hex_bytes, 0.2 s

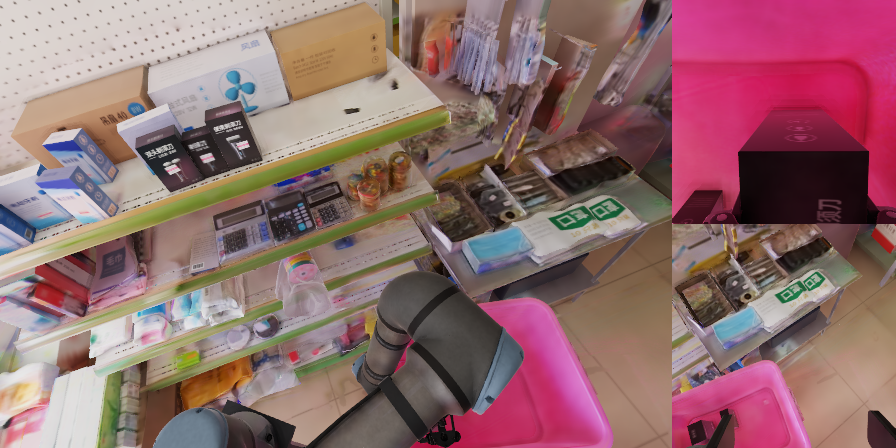R 439 326 177, 16 87 47, 95 -2 -30, 88. L 108 1197 154, 0 100 0, -100 0 -10, 67. Camera 468, -12 79 60, 99 16 0

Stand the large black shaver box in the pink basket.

8008008008008008000008008008007EB7FB802085
